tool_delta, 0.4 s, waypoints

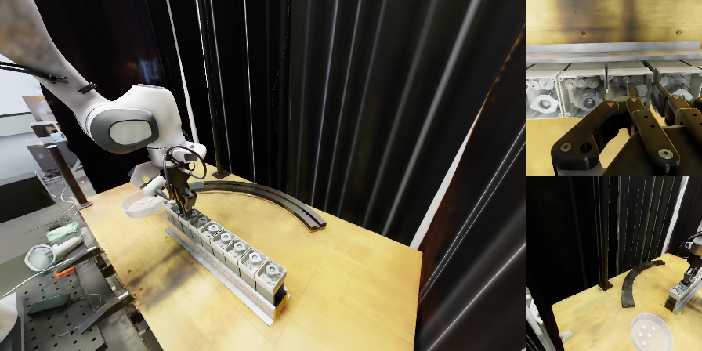R -249 373 462, -1 100 0, -78 0 63, 22. Camera 501, -1 48 87, 100 2 0

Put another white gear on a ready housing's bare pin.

R501501489501500499504
